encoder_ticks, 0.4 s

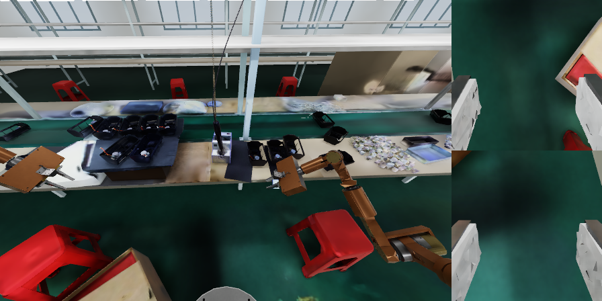R joints 139 -68 -91 -91 68 95 -54, 600 -205 152, 9 67 -74, 100 -8 5, 34. L joints 64 25 -90 -79 -99 88 90, 556 683 223, 2 -46 -89, -99 10 -7, 35. Base. Camera 208 -1 741, 73 0 -69, 0 -100 0
3627,1272,1018,1008,2820,3124,1438,34,2775,2331,1029,1149,917,3052,3072,35,0,0,2048

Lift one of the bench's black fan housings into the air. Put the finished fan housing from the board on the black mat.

3646,1272,1010,1018,2828,3137,1426,34,2595,2288,1108,1246,910,3224,3223,34,0,0,2048
